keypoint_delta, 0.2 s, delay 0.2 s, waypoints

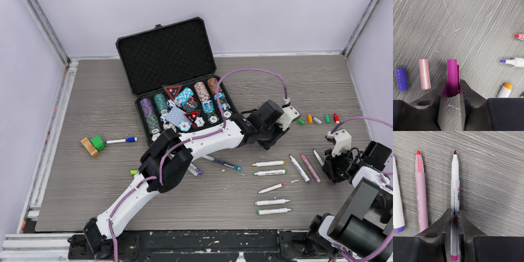R 392 928 398, -22 72 66, 94 -3 34, 9. L 229 916 495, 62 71 34, 51 -3 -86, 13. Camera 951, -3 86 50, 100 3 0

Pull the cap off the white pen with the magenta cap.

R498505497502497502484499496 L502517504487501522500499499
